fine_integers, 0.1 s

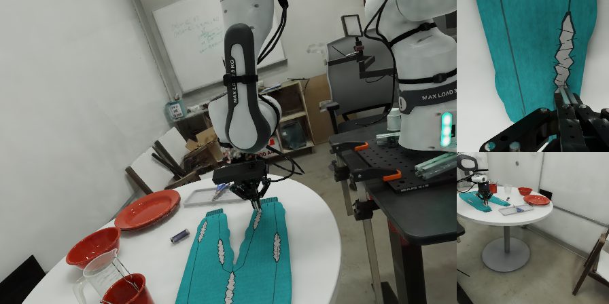R 468 -10 32, 0 -3 -100, 99 -16 0, 1. Camera 346 679 439, 21 -93 -30, -95 -11 -30
46832,-1000,3231,23726,20269,-349,90

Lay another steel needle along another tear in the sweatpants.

46828,-192,2817,24173,20124,53,10
